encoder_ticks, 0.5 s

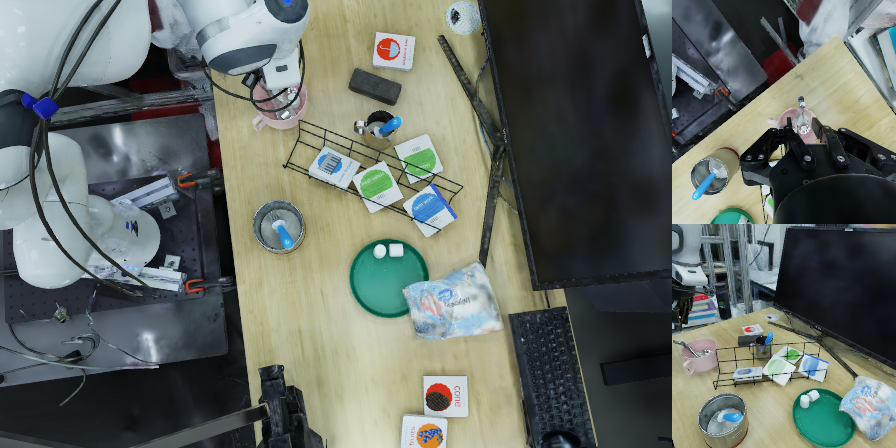R joints -1 -2 34 -139 23 131 53, 353 285 195, -23 17 -96, 61 79 0, 41. Camera 431 -224 1226, 3 15 -99, 99 -15 1
2032,2031,2435,461,2304,3539,2656,41

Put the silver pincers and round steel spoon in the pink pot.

2024,2028,2433,468,2330,3510,2625,40
